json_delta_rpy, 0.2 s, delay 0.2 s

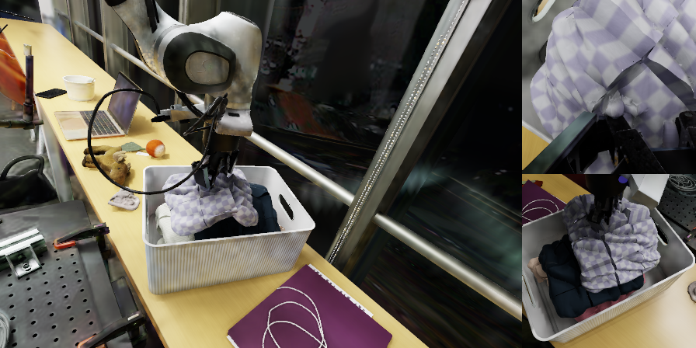R 558 9 201, -2 -1 -100, 90 44 -3, 38. Camera 292 -411 548, 60 63 -49, 78 -58 21

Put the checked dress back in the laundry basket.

{"arm": {"position": {"x": -0.5, "y": 0.0, "z": -7.9}, "rotation": {"roll": 0.2, "pitch": 0.2, "yaw": 0.0}, "grip": 0.00}}
